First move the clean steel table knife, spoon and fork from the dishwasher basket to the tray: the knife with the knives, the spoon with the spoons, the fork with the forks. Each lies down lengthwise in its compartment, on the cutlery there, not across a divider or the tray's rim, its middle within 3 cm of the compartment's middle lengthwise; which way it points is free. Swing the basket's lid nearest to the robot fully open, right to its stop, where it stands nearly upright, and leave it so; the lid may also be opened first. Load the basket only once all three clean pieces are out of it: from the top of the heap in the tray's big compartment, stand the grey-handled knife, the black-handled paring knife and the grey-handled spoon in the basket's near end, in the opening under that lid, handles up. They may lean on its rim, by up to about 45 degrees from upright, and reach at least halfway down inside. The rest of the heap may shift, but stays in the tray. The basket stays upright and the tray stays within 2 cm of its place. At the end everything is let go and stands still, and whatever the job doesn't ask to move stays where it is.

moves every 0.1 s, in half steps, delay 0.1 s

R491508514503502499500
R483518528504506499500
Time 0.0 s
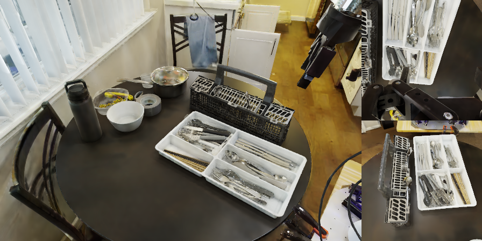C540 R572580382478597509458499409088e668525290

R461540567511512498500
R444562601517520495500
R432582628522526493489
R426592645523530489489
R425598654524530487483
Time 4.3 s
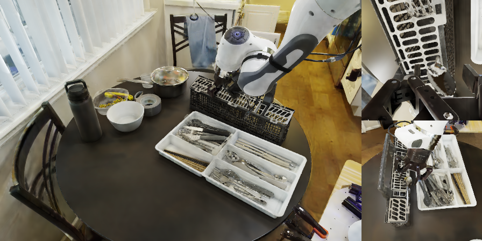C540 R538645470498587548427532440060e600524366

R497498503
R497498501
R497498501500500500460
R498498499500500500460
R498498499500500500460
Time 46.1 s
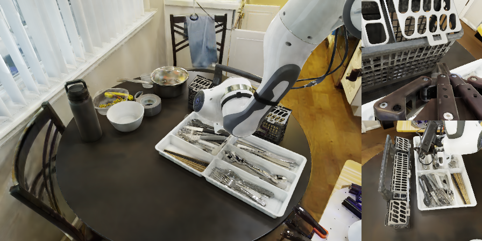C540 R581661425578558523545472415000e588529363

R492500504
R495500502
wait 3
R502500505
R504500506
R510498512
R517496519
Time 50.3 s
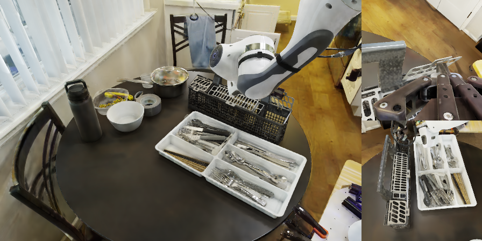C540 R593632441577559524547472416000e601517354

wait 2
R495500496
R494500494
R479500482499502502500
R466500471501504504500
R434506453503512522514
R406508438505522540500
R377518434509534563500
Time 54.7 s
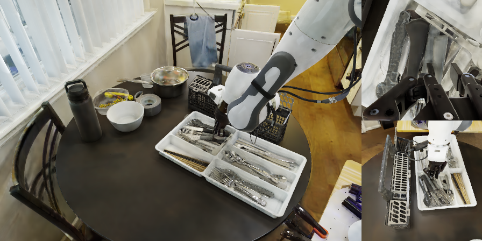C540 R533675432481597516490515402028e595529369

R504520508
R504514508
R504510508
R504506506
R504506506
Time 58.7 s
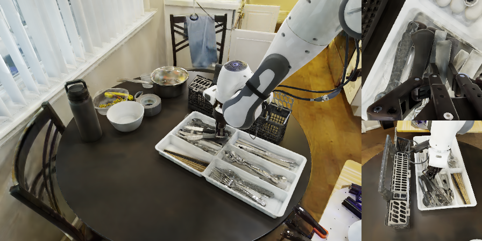C540 R537675435495599515493515401017e591528365

R563410478
R562396476
R549398475
R537406473
R524428470
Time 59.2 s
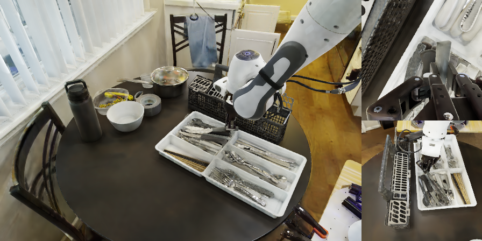C540 R546666435496599516491516402017e597522361

R515448471
R508460473
R507466475
R504468478
R504466478
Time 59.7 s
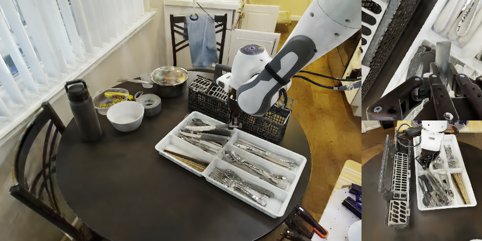C540 R548663434497599516492515402017e600519357

R502466482
R502470488
R502478494
R501490498
hold
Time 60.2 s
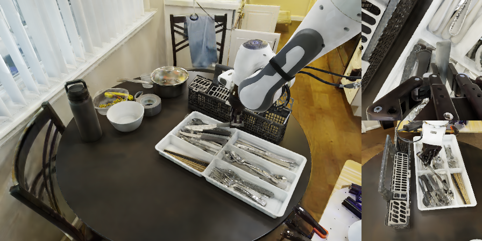C540 R549658431496599515493515401017e603516354

R497508503
R497508503
R496508505
R496508505
R496508505
R496506505
R495504507
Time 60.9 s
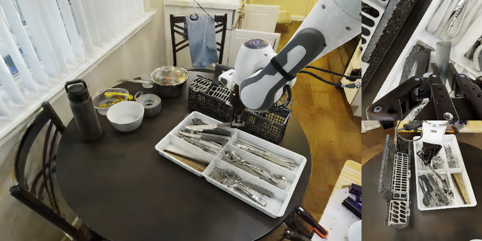C540 R549658431496599514493514401017e603516354

R493502508
R493500508
R495500507
R497500503
hold
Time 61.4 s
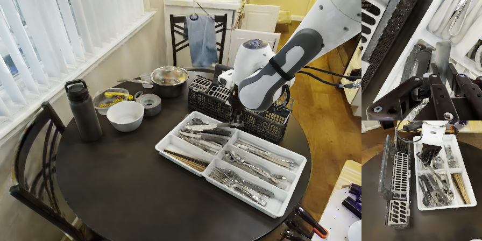C540 R549658432496599514493514401017e603516354

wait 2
R503484497501500496490
R509468493503498492490
R524426487506496472490
R541386481506492453490
R559348485509492433490
R571324492513490424490
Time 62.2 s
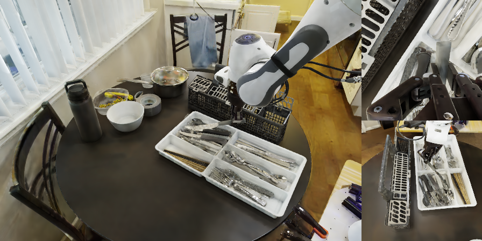C540 R550651430508599515500515401017e603515351

R588320504517490417490
R600326517519490413490
R612340526520490411490
R617352534520490411490
R629368536520488411490
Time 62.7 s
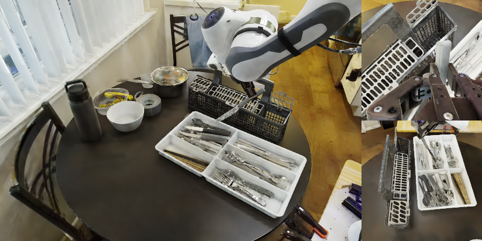C540 R567619431558578525520517403017e606511341

R636382535518486411490
R642412526514486422490
R644440519511488434490
R621464506510492455490
R602478501508494471490
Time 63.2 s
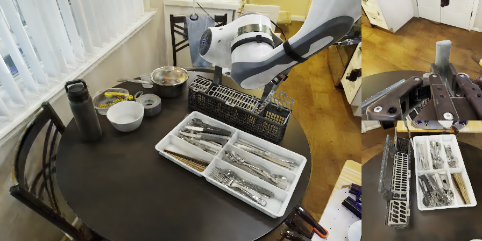C540 R591606435583544534533510406017e605511341

R566476499508496484490
R543470499508496490490
R527468501508496495490
R520468503510498495490
R520470503510498495490
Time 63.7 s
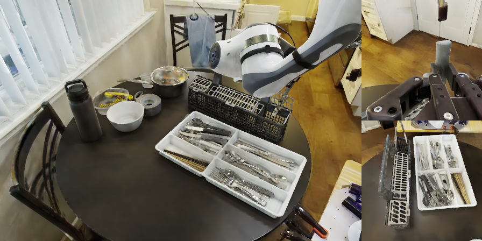C540 R597607434585540534534508406017e607511340

R518470504510498495490
R516476502508498496490
R513484498507500498490
R507492498
hold
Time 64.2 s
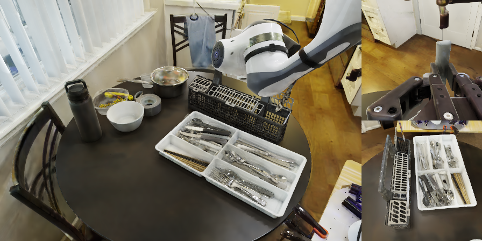C540 R599603435585537536535510407017e608510339

hold
R496502501
R496502501
hold
hold
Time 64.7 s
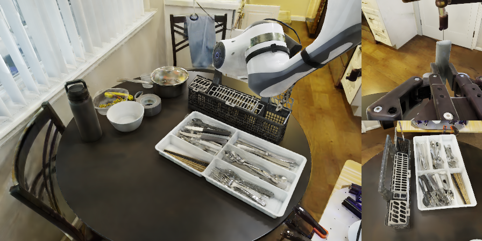C540 R599603434585537537535511407017e609510339

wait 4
R497510501
R497516501501500498490
R497536501503502497490
R497554503504502495490
R497576503505500498490
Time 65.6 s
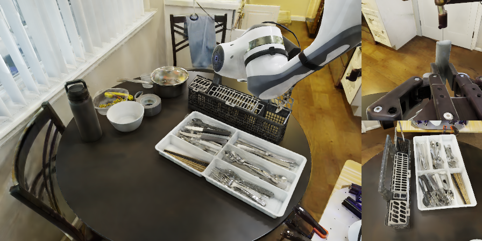C540 R599606434586535536535512407017e606511341

R496592505506500502490
R494604504507498511490
R494608504506496519490
R497608503506494524490
R499606502508494526490
